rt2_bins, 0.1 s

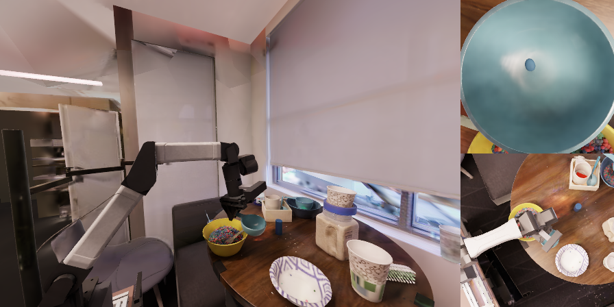R 450 12 132, 18 -8 -98, -91 -40 -13, 18. Camera 216 -459 401, 44 90 -7, 90 -44 -2

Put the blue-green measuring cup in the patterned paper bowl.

0 130 117 127 127 127 135 255
